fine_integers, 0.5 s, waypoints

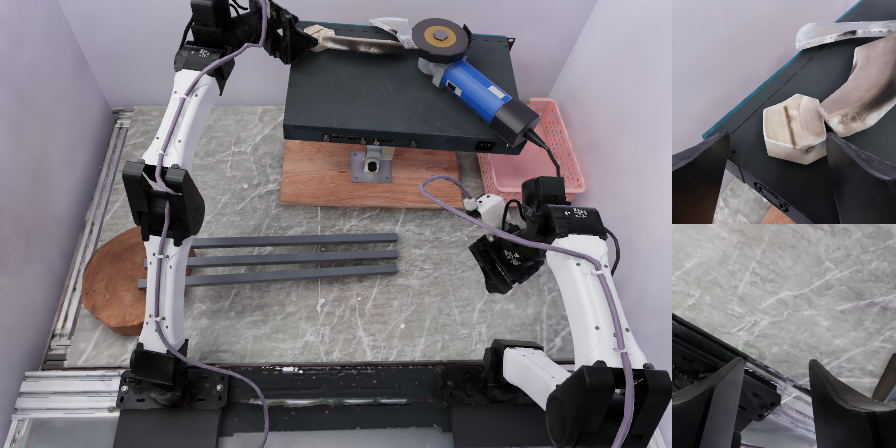R 166 -303 149, 26 20 -95, 59 -81 -1, 49. L 599 63 361, 53 -85 -4, -85 -53 -2, 73. Camera -210 21 958, 52 -2 -85, -2 -100 2
16590,-30267,14930,-28502,-9268,-4738,4853,59929,6316,36149,16472,-9269,15902,7285

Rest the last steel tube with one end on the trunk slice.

16587,-30273,14924,-28499,-9264,-4733,4816,59150,5501,34414,16875,-9472,15055,7242
